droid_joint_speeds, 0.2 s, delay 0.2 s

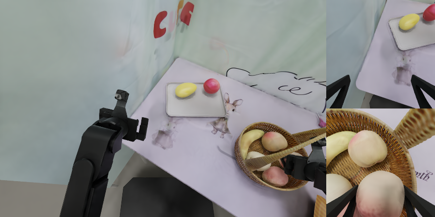R joints 37 58 13 -110 -56 -36 22, 316 -448 99, 50 -20 -84, -18 -98 12, 69. L joints -14 -4 -10 125 2 -4 -65, 433 133 210, 69 -18 -71, -25 -97 0, 99. Torso joints 13. Base. Camera 218 24 648, 50 0 -87, 0 -100 0

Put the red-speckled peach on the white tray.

[0.10, 0.00, -0.11, -0.03, -0.02, 0.04, -0.10, 0.47, 0.00, 0.00, 0.00, 0.00, 0.00, 0.00, 0.00, 0.01, 0.000, 0.000, 0.000, 0.00]
